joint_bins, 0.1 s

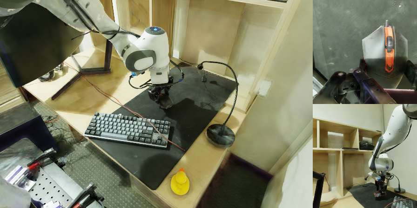R joints 17 40 -26 -106 33 149 69, 674 -97 71, 17 0 -98, 97 -17 17, 63. Camera 96 -467 630, 62 43 -66, 58 -82 1

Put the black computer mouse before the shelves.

130 130 128 131 127 126 131 66
